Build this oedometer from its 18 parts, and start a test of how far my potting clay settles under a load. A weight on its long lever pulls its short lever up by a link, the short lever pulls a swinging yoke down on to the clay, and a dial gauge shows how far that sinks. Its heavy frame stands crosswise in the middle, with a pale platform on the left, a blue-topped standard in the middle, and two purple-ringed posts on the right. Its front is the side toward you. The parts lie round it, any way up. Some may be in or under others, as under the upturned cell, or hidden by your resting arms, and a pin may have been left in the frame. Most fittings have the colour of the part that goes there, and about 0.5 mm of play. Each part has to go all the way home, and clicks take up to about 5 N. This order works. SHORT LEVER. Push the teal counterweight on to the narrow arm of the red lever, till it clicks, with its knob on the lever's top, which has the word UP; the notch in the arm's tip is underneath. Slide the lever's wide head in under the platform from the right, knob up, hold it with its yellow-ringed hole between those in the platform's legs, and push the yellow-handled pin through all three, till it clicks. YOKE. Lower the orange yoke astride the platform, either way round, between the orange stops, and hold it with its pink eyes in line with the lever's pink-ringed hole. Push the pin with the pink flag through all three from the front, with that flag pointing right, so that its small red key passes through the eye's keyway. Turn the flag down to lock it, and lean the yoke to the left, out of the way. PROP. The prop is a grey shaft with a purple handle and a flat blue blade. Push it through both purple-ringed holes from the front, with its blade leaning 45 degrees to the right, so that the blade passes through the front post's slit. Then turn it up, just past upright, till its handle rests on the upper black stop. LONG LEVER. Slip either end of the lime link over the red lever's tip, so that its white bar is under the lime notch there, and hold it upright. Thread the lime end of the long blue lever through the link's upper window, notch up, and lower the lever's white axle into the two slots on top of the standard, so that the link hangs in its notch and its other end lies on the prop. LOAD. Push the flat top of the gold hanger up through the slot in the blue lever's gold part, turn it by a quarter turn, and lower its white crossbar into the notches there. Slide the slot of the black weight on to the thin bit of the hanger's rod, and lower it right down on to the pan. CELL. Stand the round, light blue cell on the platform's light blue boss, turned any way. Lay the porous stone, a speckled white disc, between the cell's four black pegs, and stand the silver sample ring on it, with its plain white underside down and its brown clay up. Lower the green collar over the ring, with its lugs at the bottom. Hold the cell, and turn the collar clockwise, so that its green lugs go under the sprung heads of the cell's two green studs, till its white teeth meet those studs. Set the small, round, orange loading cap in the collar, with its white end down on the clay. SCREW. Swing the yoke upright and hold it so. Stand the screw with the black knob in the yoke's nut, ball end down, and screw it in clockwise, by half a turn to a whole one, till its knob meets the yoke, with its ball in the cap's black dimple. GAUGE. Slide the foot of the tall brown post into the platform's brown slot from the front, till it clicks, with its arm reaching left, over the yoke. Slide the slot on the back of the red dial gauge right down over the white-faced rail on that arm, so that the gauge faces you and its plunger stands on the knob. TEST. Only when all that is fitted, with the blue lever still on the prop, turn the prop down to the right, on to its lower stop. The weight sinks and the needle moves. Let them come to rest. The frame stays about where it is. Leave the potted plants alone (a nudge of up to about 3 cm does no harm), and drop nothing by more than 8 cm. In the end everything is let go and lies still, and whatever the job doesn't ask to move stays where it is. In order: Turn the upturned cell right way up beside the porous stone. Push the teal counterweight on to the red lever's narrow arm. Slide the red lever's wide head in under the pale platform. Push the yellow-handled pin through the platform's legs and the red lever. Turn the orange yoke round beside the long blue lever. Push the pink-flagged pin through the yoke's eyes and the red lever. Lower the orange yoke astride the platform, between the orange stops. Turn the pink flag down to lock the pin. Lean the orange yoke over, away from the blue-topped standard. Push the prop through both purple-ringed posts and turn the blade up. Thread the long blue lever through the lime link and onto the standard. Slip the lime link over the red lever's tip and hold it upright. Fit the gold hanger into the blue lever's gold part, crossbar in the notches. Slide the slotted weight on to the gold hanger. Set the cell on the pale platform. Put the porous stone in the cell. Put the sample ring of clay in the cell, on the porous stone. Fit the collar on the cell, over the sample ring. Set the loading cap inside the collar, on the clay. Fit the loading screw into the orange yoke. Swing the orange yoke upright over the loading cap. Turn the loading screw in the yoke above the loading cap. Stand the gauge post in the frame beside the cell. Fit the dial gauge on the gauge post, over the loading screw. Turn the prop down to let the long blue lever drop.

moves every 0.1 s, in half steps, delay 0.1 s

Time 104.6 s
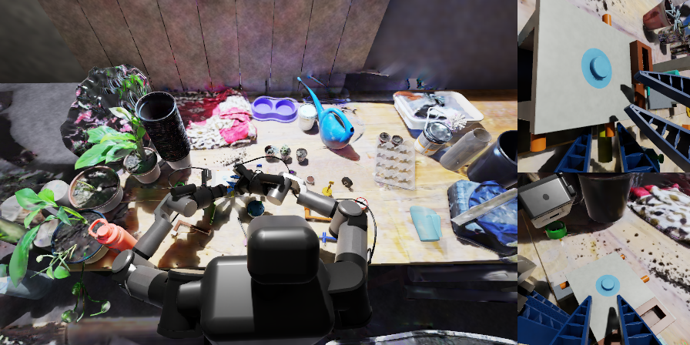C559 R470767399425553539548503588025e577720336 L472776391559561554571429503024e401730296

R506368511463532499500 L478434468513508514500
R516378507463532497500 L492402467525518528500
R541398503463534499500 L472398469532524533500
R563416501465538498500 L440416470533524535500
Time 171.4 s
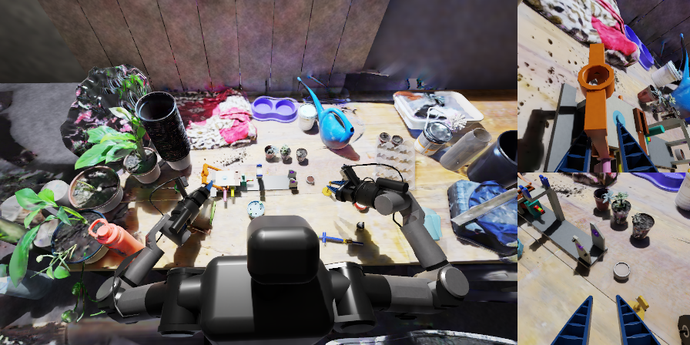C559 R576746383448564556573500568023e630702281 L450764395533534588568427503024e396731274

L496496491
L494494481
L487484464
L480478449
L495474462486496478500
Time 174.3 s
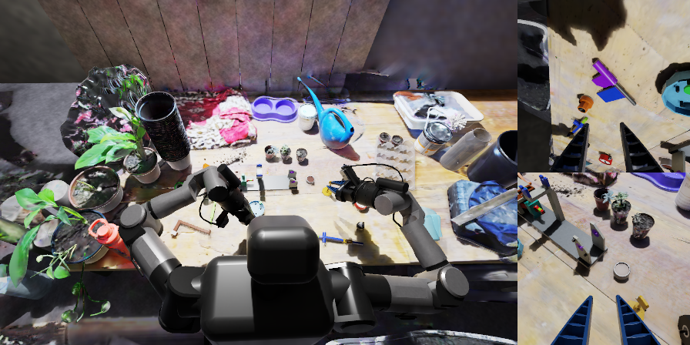C559 R576746383448564556573500568023e630702281 L503758346545587480465538586030e414705327

L544526472478478545500
L531538480484476546500e605496542
L522548486488472547500e601500530
L512554490492470546500
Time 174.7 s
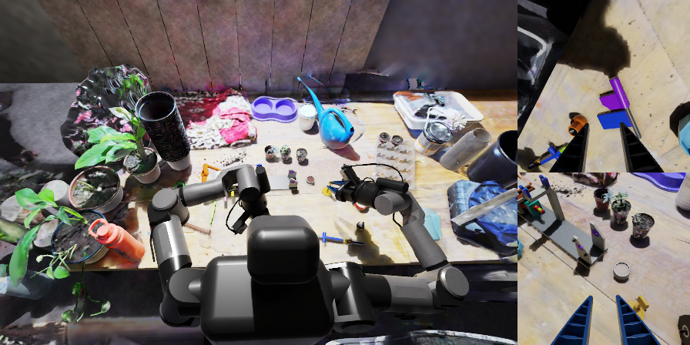C559 R576746383448564556573500568023e630702281 L511764340519594471437534570030e435702338

L503556495497468547500
L500556500500466547500
L500556500502464544500
L500532500503480526500
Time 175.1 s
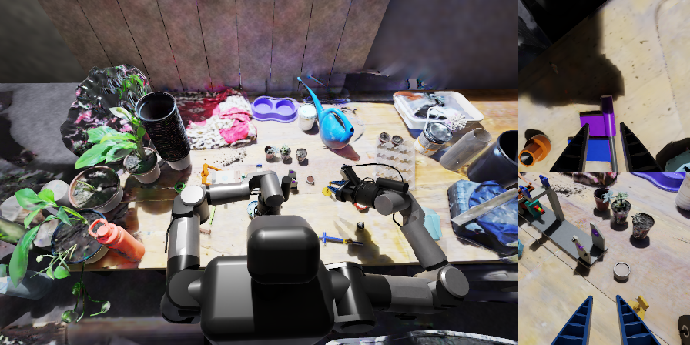C559 R576746383448564556573500568023e630702281 L512776339495595471413510549030e452703341

L500508500501498506500e514488501
Le500486502
L496498503
hold
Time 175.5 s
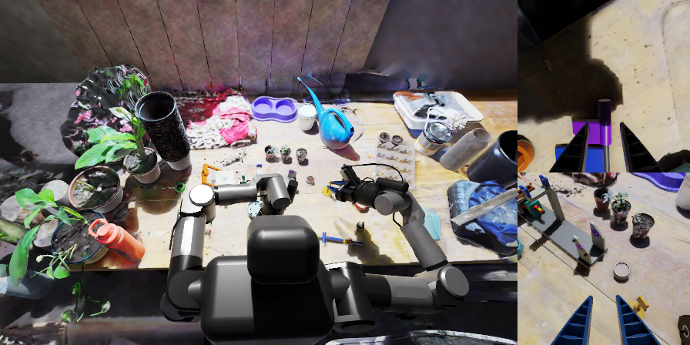C559 R576746383448564556573500568023e630702281 L512779339490595471411504545030e458702341

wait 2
L497520494500498502500
L494540489
L495538485
L497526486
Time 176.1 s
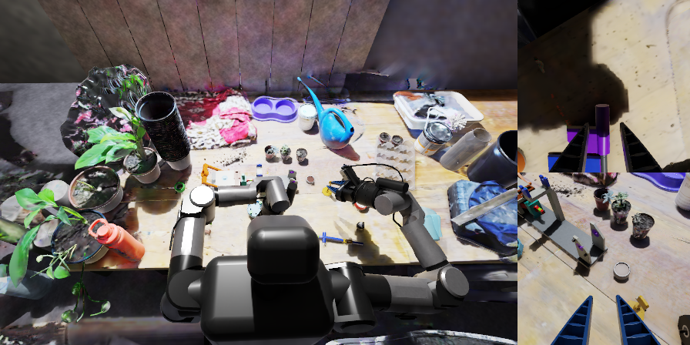C559 R576746383448564556573500568023e630702281 L511783339489595471410503544030e457704340

L501514492498500500470e506494501
L499506496498500502470e506490501
L499500504500500502484
L500500500500500500487
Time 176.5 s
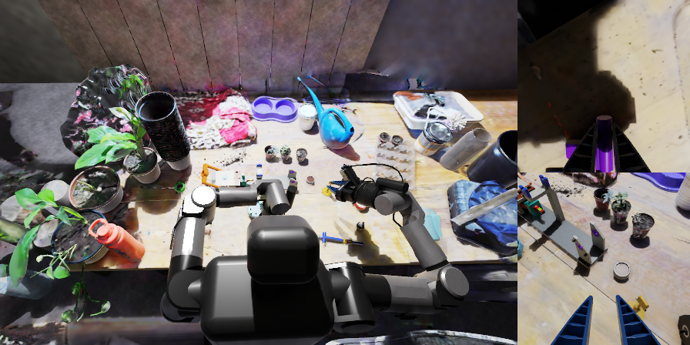C559 R576746383448564556573500568023e630702281 L511786337489595470410503544014e458704340

L500500500500500500487
L500500500500502500487
L500494500
L500490500
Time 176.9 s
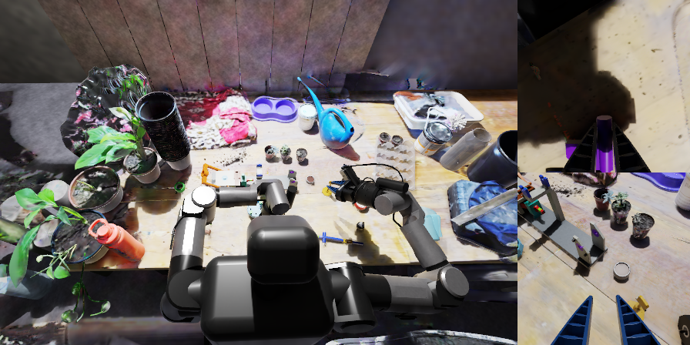C559 R576746383448564556573500568023e630702281 L511786337488595470410503544014e458704340

L502476500
L500464500
L500452502
L500444502e497452505
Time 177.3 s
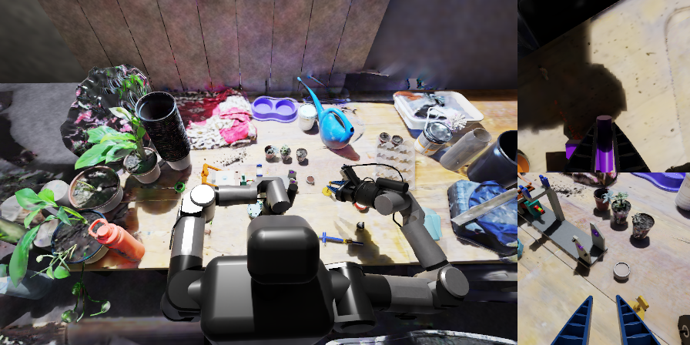C559 R576746383448564556573500568023e630702281 L511780337488595470411503545014e458701341

L502464502e499462504
L499490504
hold
hold
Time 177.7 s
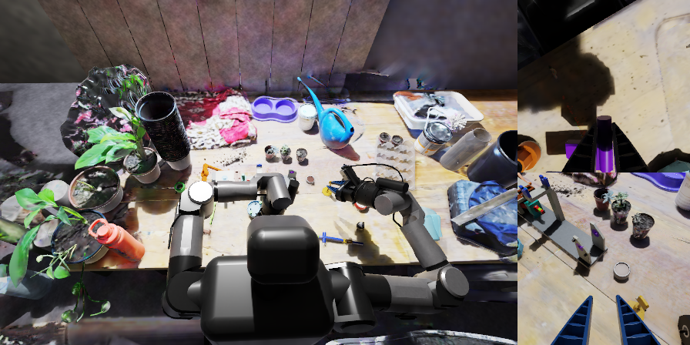C559 R576746383448564556573500568023e630703281 L511775337488595471411503545014e456695341

hold
R460502495486504521500 L481472538506488489490
R419502491473510544500 L461444576512478479490
R404502489470510548500 L451434597516474475490
R402502490470508548500 L456434590516476475490
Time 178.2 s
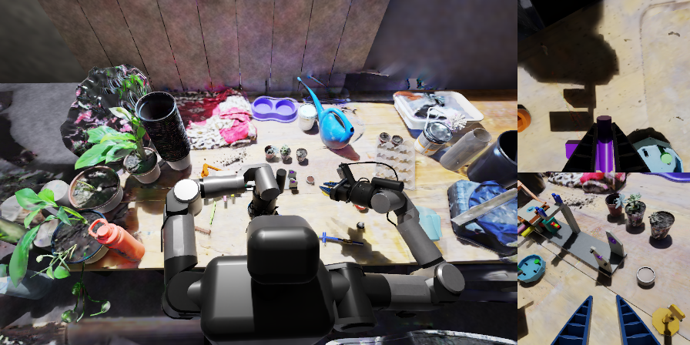C559 R565746382438560551574524563023e629706284 L506767348500597476407509536014e446691341

R402500490471508550500 L454434590514474475490
R402500490469508551500 L454434592513474473490
R404502489469508551500e466574514 L472462556509484484490
R404502489471508550500e461578509 L491490516503496495490
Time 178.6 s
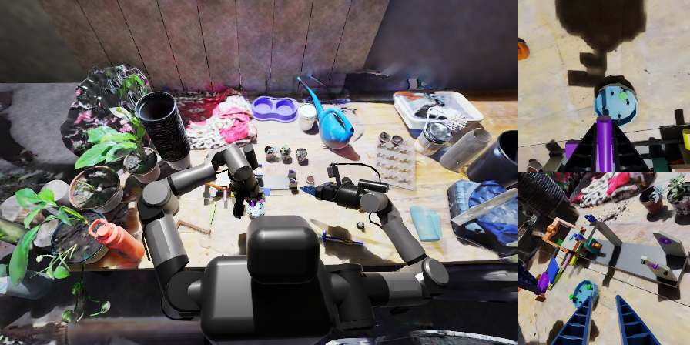C559 R545746379421544543561563548023e625716288 L497754366520597487405522521014e429686337

R402502488471510550500 L504502497
R402502488469510551500
R402502486469508551500
R402502488469508551500
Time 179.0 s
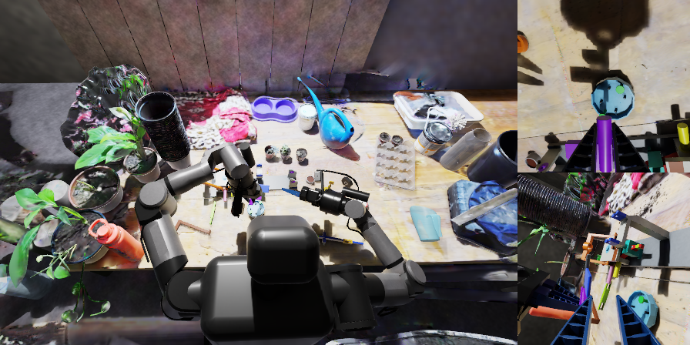C559 R525747377412522542536590527023e616731289 L496754367521597488405523521014e428686336

R444500492481504530500e456550492
R483500495496500509500e481520495
hold
hold
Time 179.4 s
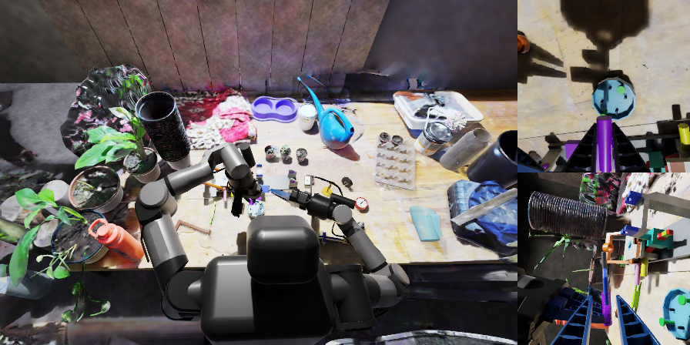C559 R516746376410511543519597516023e609739288 L496754366521597488405524521014e428686336

hold
R487506506502500500500
R476508511504500499500
R471506509506498501500
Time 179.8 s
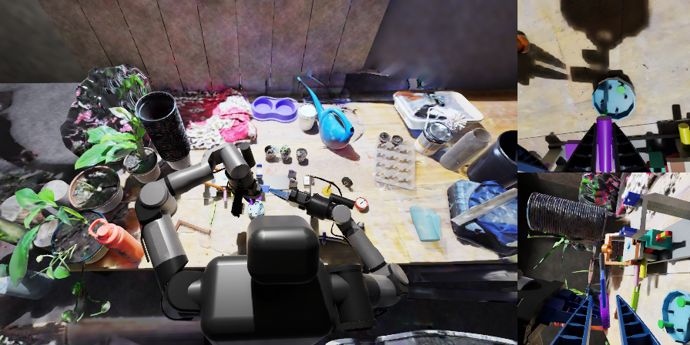C559 R514747377410511543520597517023e608740289 L496754366521597488405524521014e428686336

R483502505
R487500505
R485500507
R485500507
